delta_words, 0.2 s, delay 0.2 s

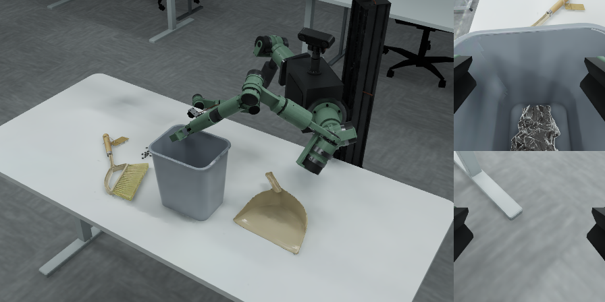R -386 1775 2458, -73 66 -17, -22 1 98, 75. L -159 1073 1560, -69 63 35, 53 10 84, 73. Base. Head 41 17. Camera 1357, 0 59 81, 100 0 0

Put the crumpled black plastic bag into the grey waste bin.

L right 6 up 9 tipaway 1 cw 1 tipleft 1 open 3 B500500501 E500500
